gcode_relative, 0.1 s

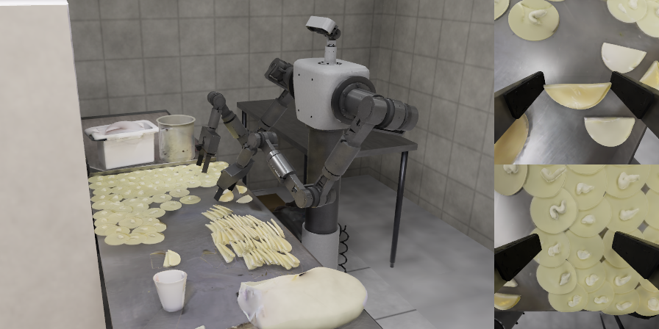R 406 -425 62, 29 1 -96, -1 -100 -1, 94. L 384 -156 36, 25 -47 -85, -80 -59 9, 87. Camera 942 1679 862, -32 -88 -34, -94 34 0

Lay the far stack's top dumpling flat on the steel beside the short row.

T2 G91 G1 X0.0 Y0.5 Z-3.9 A0.0 B0.0 C0.0 S84.5
